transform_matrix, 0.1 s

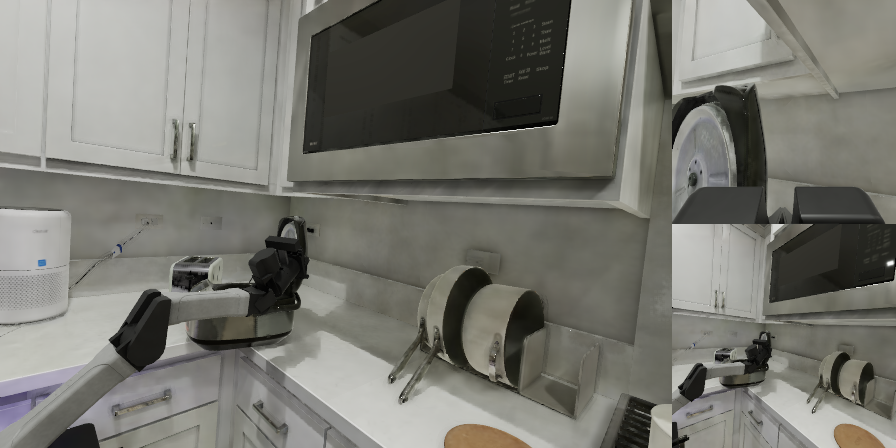R 695 88 277, 80 37 46, 42 -91 0, 0. Camera 54 -691 443, 69 72 -4, 72 -69 8
matrix: -0.420 0.420 0.804 0.695 -0.190 -0.907 0.375 0.088 0.887 0.004 0.461 0.277; gripper: 0.000

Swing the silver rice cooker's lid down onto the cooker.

matrix: -0.427 0.453 0.782 0.697 -0.218 -0.891 0.398 0.116 0.878 0.000 0.479 0.289
